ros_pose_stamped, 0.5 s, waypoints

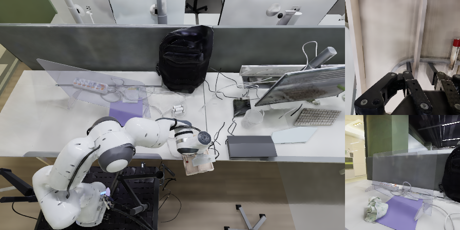R 256 -602 16, 0 3 -100, -22 98 3, 33. Camera 5 -464 1106, 44 1 -90, 1 -100 -1
pose: {position: {x: 0.2562, y: -0.6018, z: 0.0160}, orientation: {x: -0.110, y: 0.994, z: 0.016, w: 0.004}}
gripper: {position: 0.0325}

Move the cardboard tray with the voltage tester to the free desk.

pose: {position: {x: 0.2563, y: -0.6069, z: 0.0149}, orientation: {x: -0.095, y: 0.996, z: 0.003, w: 0.001}}
gripper: {position: 0.0000}
